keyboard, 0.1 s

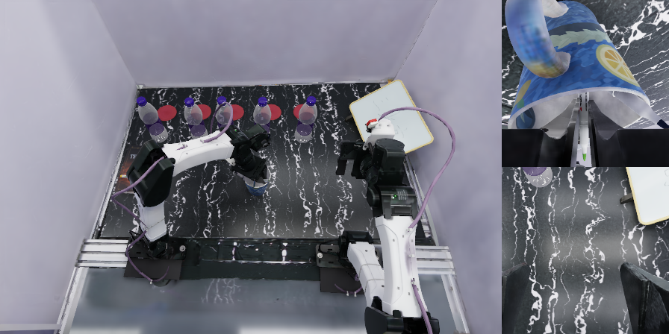R 284 710 424, 3 51 86, 100 0 -3, 91. L 9 872 446, 18 98 8, 54 -16 82, 9. Camera 958, -3 87 49, 100 3 0

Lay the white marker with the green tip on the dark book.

L> d1 r7 s1 x9
